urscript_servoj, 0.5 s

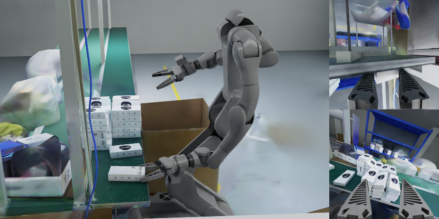R joints -155 6 5 -168 -21 -24 17, 365 -260 298, 93 -1 -36, 11 -94 31, 119. L joints 88 20 50 -48 157 57 -50, 491 301 17, 95 31 -4, -31 95 0, 94. Camera 540 1843 896, -10 -93 -34, -99 11 0
servoj([-2.7011, 0.1044, 0.0813, -2.9314, -0.3713, -0.4226, 0.2955]) # right
rq_move(3) # right
servoj([1.5352, 0.3567, 0.8661, -0.8300, 2.7385, 0.9980, -0.8770]) # left
rq_move(54) # left

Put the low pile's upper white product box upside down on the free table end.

servoj([-2.6903, 0.1207, 0.0445, -2.8345, -0.3370, -0.3087, 0.2433]) # right
rq_move(41) # right
servoj([1.5721, 0.3926, 0.8698, -0.9249, 2.7673, 0.9651, -0.9268]) # left
rq_move(1) # left
